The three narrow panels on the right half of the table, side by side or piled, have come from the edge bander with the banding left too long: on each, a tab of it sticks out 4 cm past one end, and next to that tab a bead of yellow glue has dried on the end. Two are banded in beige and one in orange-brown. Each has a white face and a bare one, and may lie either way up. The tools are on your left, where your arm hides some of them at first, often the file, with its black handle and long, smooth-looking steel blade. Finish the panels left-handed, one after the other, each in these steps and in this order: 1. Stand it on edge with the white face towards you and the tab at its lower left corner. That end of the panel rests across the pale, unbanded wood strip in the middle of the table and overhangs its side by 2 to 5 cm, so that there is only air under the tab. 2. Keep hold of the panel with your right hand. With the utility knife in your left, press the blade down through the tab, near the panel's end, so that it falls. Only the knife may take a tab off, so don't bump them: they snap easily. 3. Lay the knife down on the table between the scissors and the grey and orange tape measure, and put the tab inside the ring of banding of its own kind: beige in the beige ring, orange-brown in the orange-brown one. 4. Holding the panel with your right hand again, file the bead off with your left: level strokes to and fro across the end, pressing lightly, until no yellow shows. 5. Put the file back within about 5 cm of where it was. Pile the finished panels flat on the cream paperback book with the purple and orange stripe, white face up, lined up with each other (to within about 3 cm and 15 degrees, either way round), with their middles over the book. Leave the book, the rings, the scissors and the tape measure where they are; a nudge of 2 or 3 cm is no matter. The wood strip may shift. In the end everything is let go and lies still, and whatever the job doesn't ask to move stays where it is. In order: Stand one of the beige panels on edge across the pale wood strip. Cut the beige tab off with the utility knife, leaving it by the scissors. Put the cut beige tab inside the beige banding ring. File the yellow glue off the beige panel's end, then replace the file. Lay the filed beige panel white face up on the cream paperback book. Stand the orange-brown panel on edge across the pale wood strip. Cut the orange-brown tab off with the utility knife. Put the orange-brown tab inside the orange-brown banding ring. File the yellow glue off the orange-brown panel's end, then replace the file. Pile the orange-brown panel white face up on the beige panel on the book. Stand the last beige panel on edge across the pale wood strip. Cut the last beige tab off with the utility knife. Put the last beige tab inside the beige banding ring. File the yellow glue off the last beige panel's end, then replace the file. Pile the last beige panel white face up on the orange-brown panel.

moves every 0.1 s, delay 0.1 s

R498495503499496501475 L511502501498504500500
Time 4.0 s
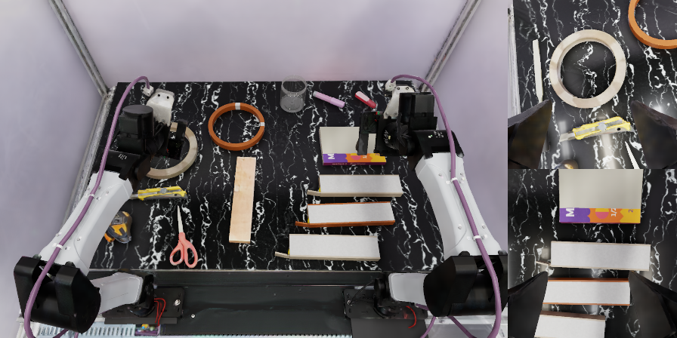C559 R571687380492572569600507504087 L434685387501552586596523485087

R496491506499492501475 L522504502497507500500
R494484511499487502482 L536506503495512501500
R494475515500484503500 L545504504494515501500
R493471516501482503500 L549499505495516500500
R492471514502480504500 L549496503496517500500
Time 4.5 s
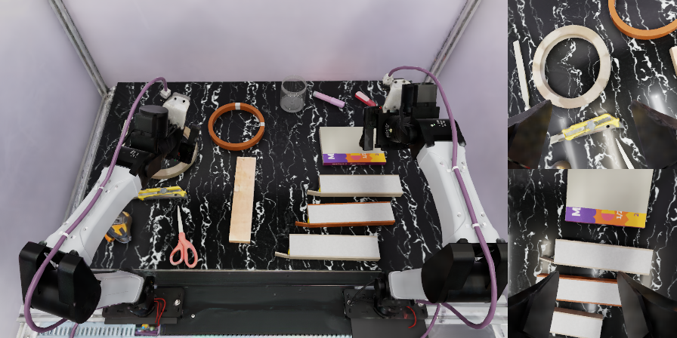C559 R570684383484573566599509513063 L443690387508558581594523474087

R491474511501479504500 L549497500496517500500
R491475510501479505500 L550499498496518501500
R492481506501484504500 L536496499497513500500
R492482505502483505500 L535497498497513500500
R492481504503483505500 L537497496497513500500
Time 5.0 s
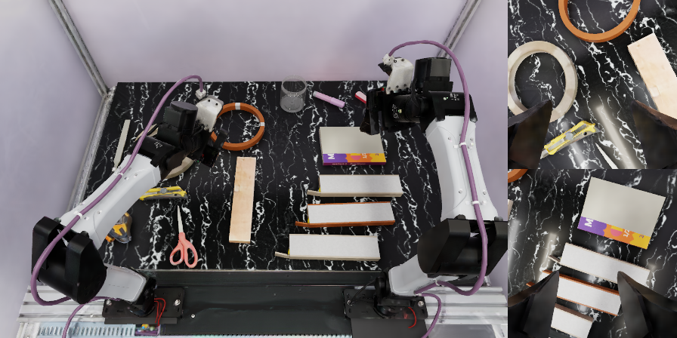C559 R568677388469572562594513532063 L460693386523564574587521455087

R493475509504481506500 L545498494496515501500
R494479508504485505500 L538498495497513500500
R493480506504484506500 L537499492497513500500
R493481503504484507500 L536499491497513500500
R494475506506482508500 L543499489497515501500
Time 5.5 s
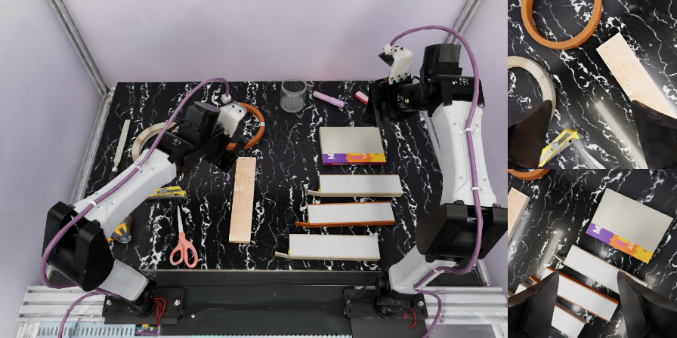C559 R566671392456569557587516547063 L473696384532569566579519442087

R495479505505486506500 L537497491497513500500
R494480503506485507500 L536500488497513501500
R493480501506484508500 L535500487496513501500
R494476504508483509500 L541501485496515501500
R495480503507486508500 L535499487497513500500
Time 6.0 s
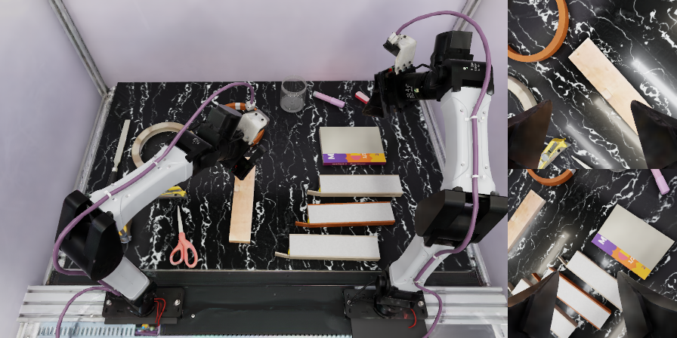C559 R566665395443563554577518561063 L486699379539573556569518429087

R494481501507486509500 L534501484497513500500
R494480499508486510500 L534501482496513501500
R496474502510485511500 L540501480496515501500
R496479501508488509500 L534500483497512500500
R496479500508487509500 L532502479496513501500
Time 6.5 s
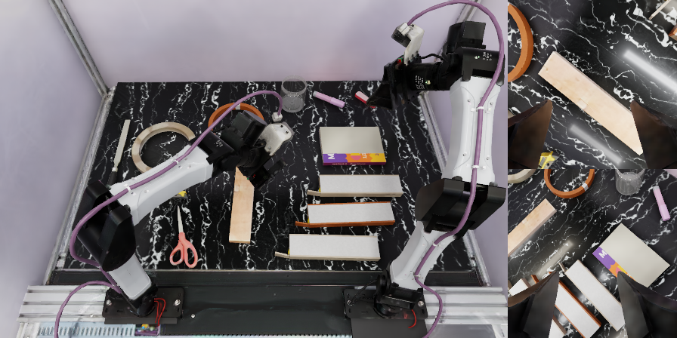C559 R566659398432553551567517572063 L500702373545577546556515419087

R495481498508487510500 L531502478496512501500
R496477499510486511500 L537503476496514501500
R497482497508489510500 L530502480496512501500
R496485495506491509500 L529504476496513501500
R495488493504493508500 L528503475496513501500
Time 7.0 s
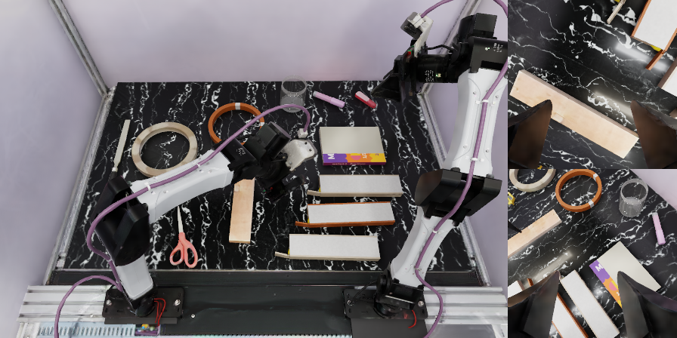C559 R567654400424544547558514580063 L511706364549580534543512411087

R495487494504494507500 L533504471495514501500
R497489496504496506500 L528502476496512501500
R498491497502497505500 L528503472496512501500
R498493497502497505500 L526504471496512501500
R498493497502497504500 L529505468495514502500
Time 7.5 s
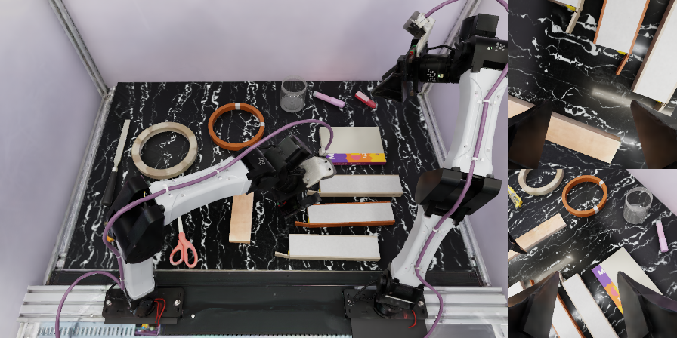C559 R566653399421541545554514583063 L520710355550583524530509405087

R498494497501498504500 L524503475496511501500
R499494497501498504500 L524504470495512501500
R499496498500499503500 L522505468495512502500
R499497499 L525505464495514502500
L521504472496512501500
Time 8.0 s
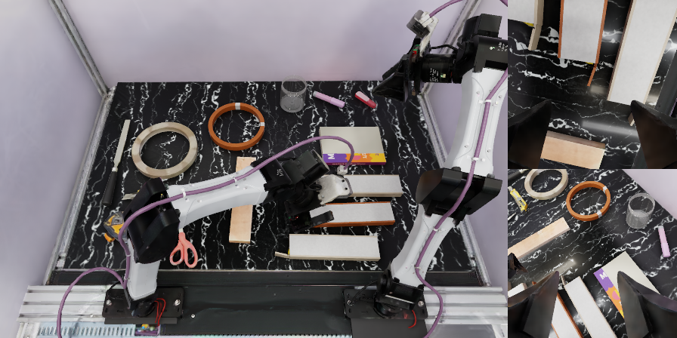C559 R566651399418537544552515584063 L529714344550586514518505402087

L517506471496511501500
L514506476496509501500
L514505479497508501500
L513505481497508501500
L512504482497507500500
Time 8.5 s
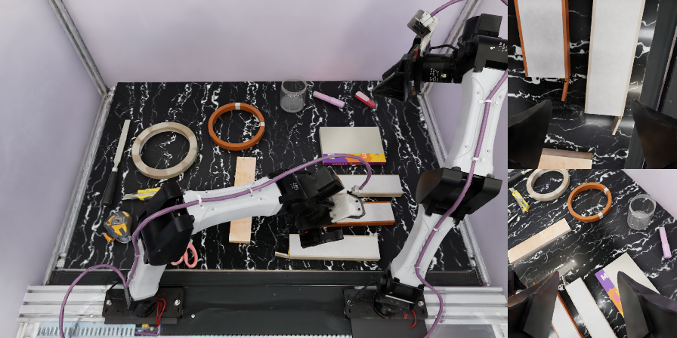C559 R565651399418537544552515584063 L534718335548588505507502400087

L510500485497506500500
L508500490498505499500
L507501494498504499500
L506503495498503499500
L506506495498503499500
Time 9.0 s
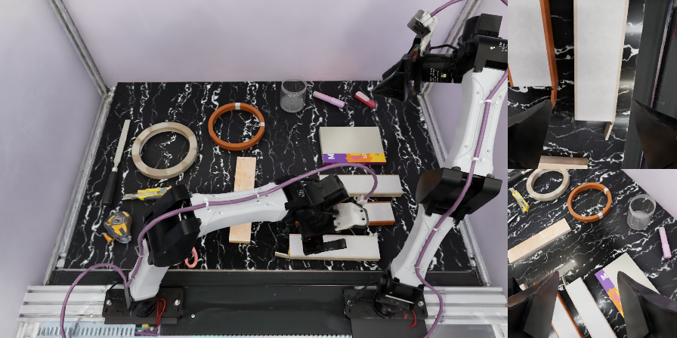C559 R565651399418537544552515584063 L536721332547588502503501400087

L506508494499503499500
L506506495499503498500
L506505495499503498500
L505504496499503499500
L505502496499503499500
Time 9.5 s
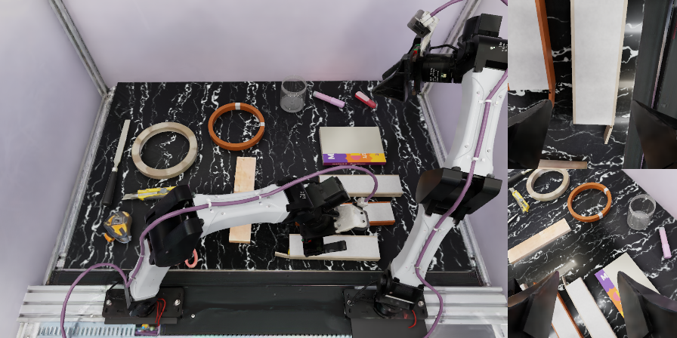C559 R565651399418537544552515584063 L536722331547588502503501400087

L504502496498503499500
L504502496498502499500
L504501496
L503500497
L503499498
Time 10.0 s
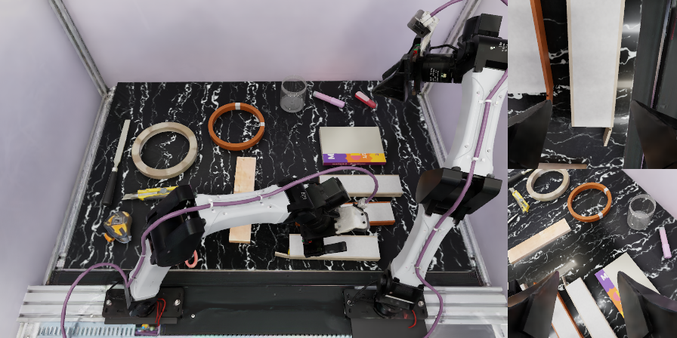C559 R565651399418537544552515584063 L537723331547588500501499400087

L502498499
L501498501
L501498501
L501498501
hold
L501498501
L501498501
L501498501
L501498501
hold
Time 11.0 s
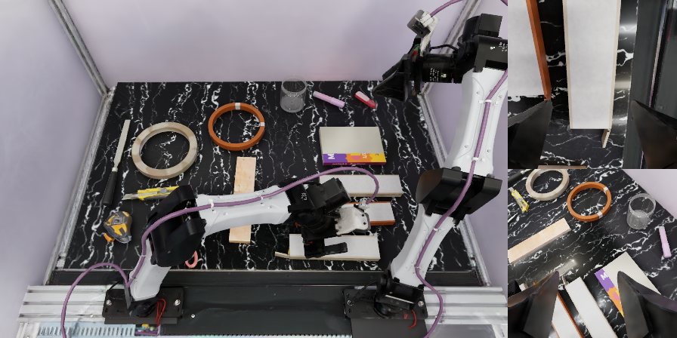C559 R566651399418537544552515584063 L537723330548588499500499400087

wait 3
L499509500
L499518500
L499527500
L497533500
L495533499
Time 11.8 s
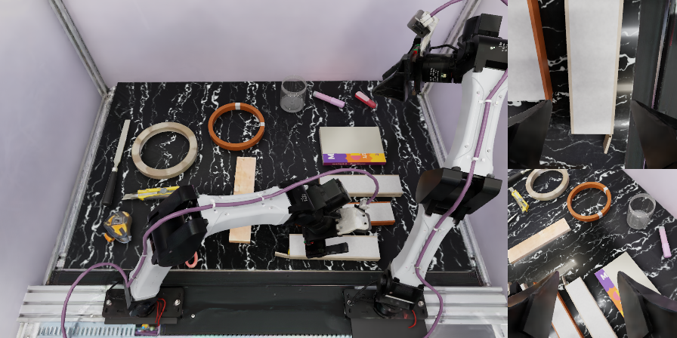C559 R566651399418537544552515584063 L538725330549587499500499400087

L497527499
L498518500
L498515500
L497515499
L495518499
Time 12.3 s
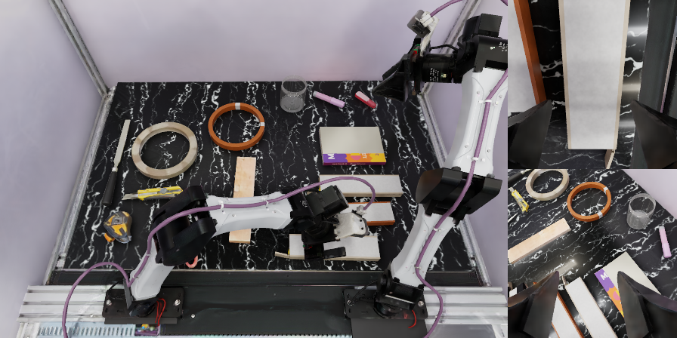C559 R566651399418537544552515584063 L538732330549587500500499400087

L494519499
L494517498
L494516498
L494515498
L494513499
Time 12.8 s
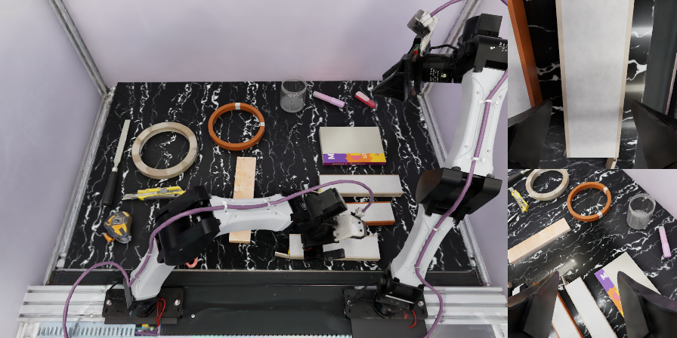C559 R566651399418537544552515584063 L539735331549587500500499400087

L494512498
L493511498
L493510498
L493510498
L493510498
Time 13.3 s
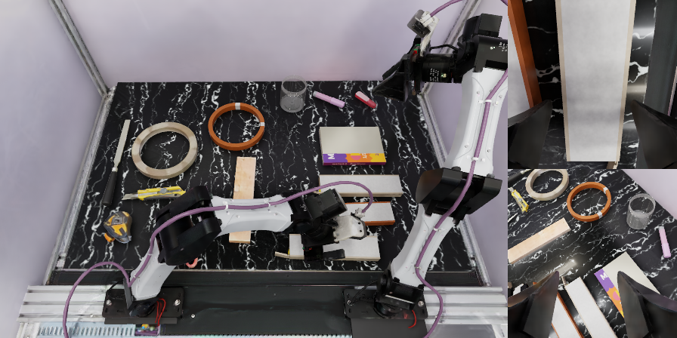C559 R566651399418537544552515584063 L539736331549587500500499400087

L494508498
L496504499
L499501500501500500460
L500500501501500499460
L500499501501500499460
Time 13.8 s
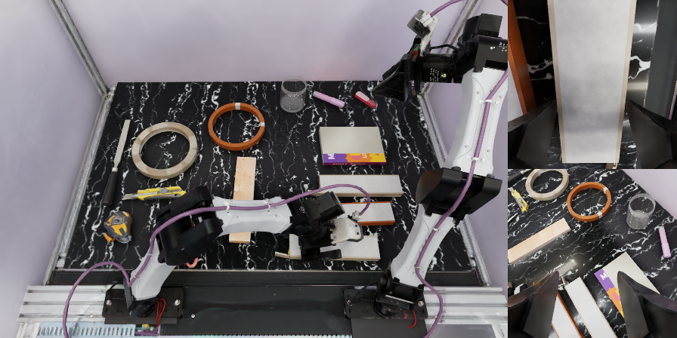C559 R566651399418537544552515584063 L537738330548588499500499400071

L500499501501500499460
L500499501501500499460
L500499501501500499460
hold
hold
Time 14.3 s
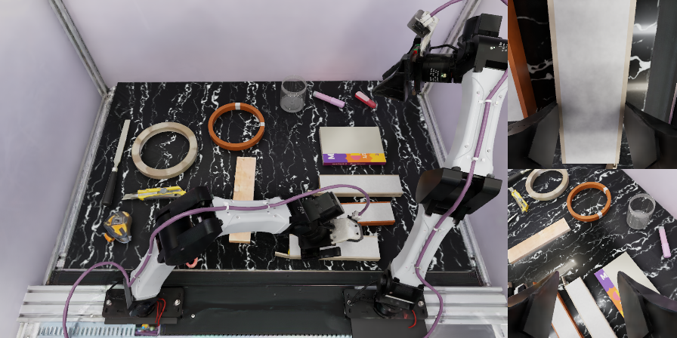C559 R566651399418537544552515584063 L537738330548588499500499400065

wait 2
L500488501
L500477500
L500462501
L500448502
L501437503
L501433515506503494490
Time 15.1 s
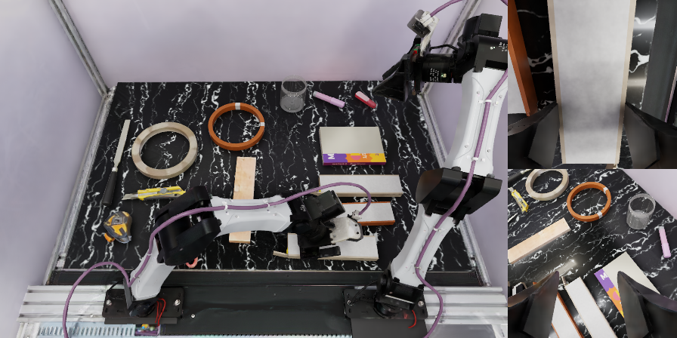C559 R566651399418537544552515584063 L536736330545589499501499400064

L499433526511505490490
L498443524511505490490
L495452535515505489490
L492461542518506488490
L493469536516506490490
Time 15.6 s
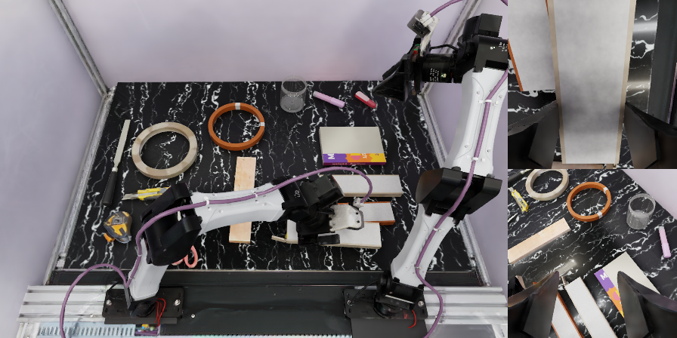C559 R566651399418537544552515584063 L534724336549587505495508400064

L493468541519507488490
L497464545522507486490
L500464537520507486490
L497461541523506486490
L497460545525507486490
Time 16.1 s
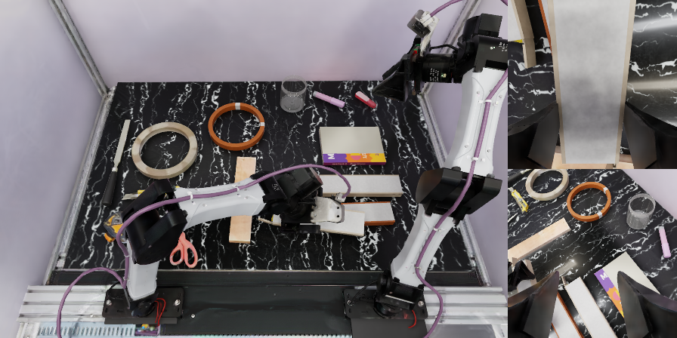C559 R566651399418537544552515584063 L526724348551584515489525404064

L499462538522506487490
R497503500500499500500 L494461541524505487490
R494505500499498499500 L492459544526505487490
R495505500 L496461535523504488490
R485514499495496499500 L494458536524504489490
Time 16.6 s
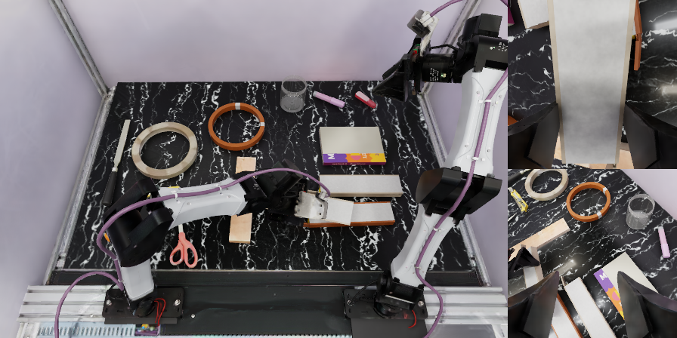C559 R566651399418537544552515584063 L518723358556578528483544412064

R474523499492493498500 L495456537525504489490
R468528499491491497500 L493458534524504489490
R465535498489490496500 L489457535524502490490
R467539496488491495500 L489456534525502491490
R467541493487491494500 L489455533526502491490
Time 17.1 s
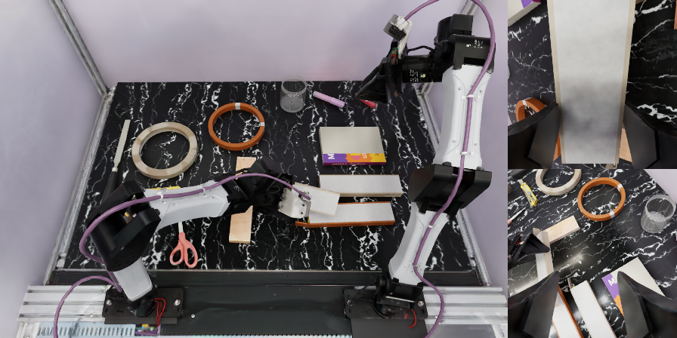C559 R555657399415541534544519588063 L510722366558571539480560422064

R466540490488490494500 L487454531527502492490
R465537490489489493500 L485453531527502492490
R466538489489489493500 L484452531527501493490
R467539486489489493500 L484452529527501493490
R468539482489489492500 L484452528527500494490
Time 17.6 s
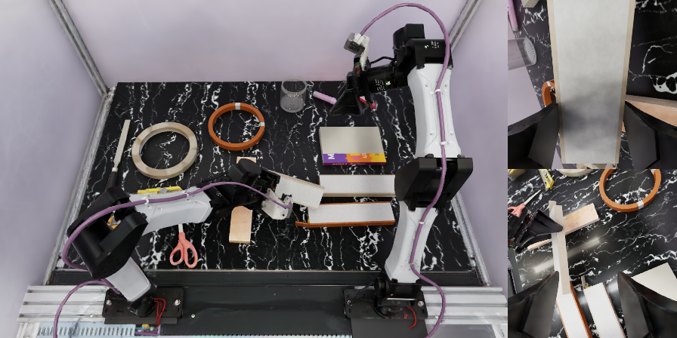C559 R541669397414549517533528590063 L500719372558563551476574437064

R469537479489489492500 L484454525527500494490
R469536479490488491500 L490457522523500494490
R470537477490488491500 L496460520520500493490
R472538475489488491500 L501462518517500492490
R482530479491491493500 L504463516514500491490
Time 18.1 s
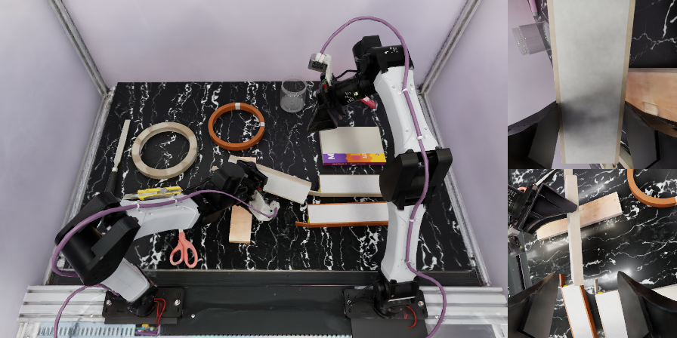C559 R527681391417556499523535591063 L493718376557556560472582451064

R485525483493493494500 L505464514512499491490
R487523485494495495500 L506464514510499491490
R486523485494495495500 L506464513509499491490
R486521487495496496500 L506466512508499491490
R487516490497497497500 L506466512508499491490
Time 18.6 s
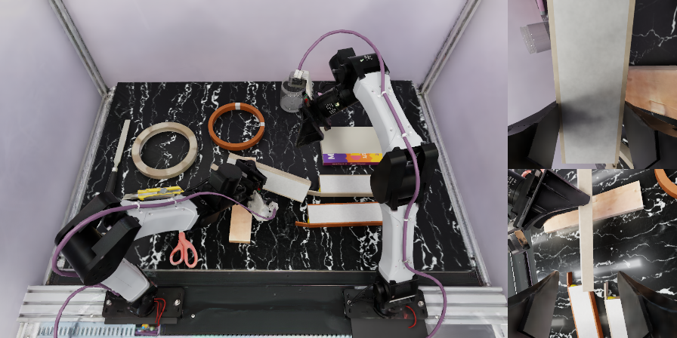C559 R521689386421560488517540590063 L492717377558553562472584454064

R492513492497498497500 L506468511508499492490
R494510494498499497500 L506473509507500493490
R494508495 L506480507505500495490
R493509494 L505487505503500497490
R493510493497500498500 L504493503
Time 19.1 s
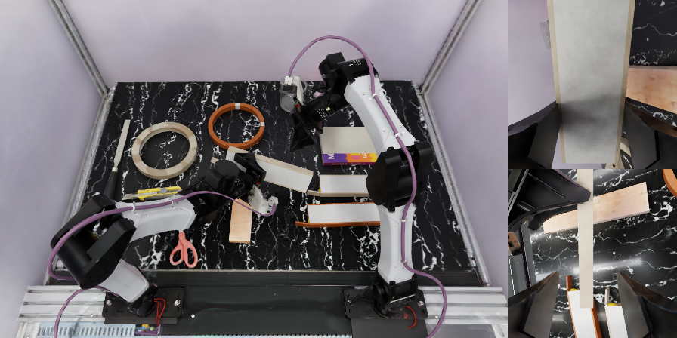C559 R517692385422561486515540590063 L493710379560545566478589460064

R493509493 L502498501
R495506493 L500502499
R497504494 L500504499
R499501494 L499504499
R500499494 L500504499
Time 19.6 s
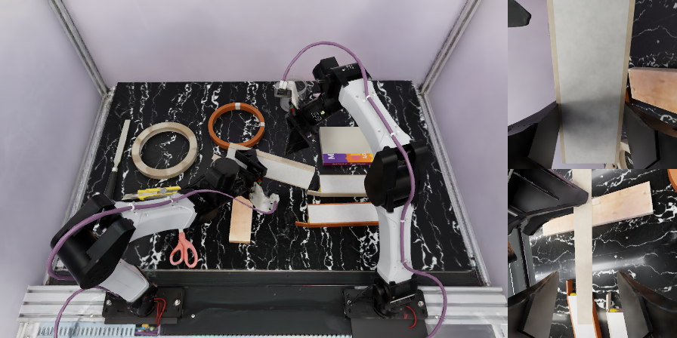C559 R515695384423562485516542590063 L494708380561543567479590461064

R500499493 L500504499
R501499493 L500504499
R501498493 L499503499
R501495495 L499503499
R501493496 L500503499
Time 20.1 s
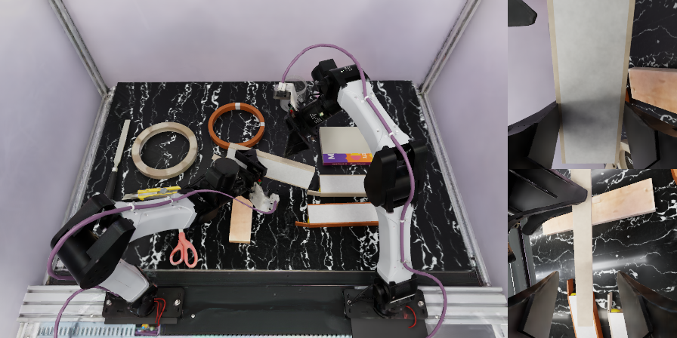C559 R514697383424562484516543589063 L494708380561543567479590461064

R501493497 L500503499
R500494498 L500503499
R500498498 L499503499
L499503499
R500502499 L500503499
